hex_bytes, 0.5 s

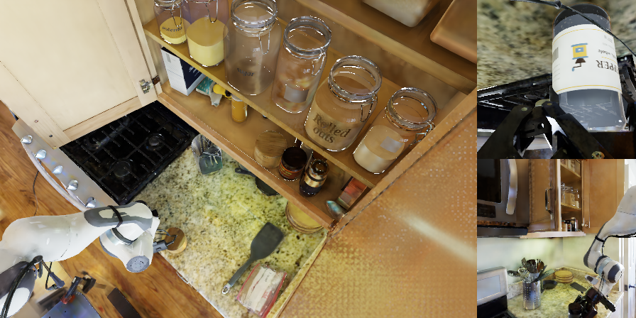R -384 1268 407, -23 67 71, -95 -1 -31, 59. Camera 1361, 1 89 46, 100 -1 0

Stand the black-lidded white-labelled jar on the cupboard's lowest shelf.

8027FD7FE80A7FA805CB4
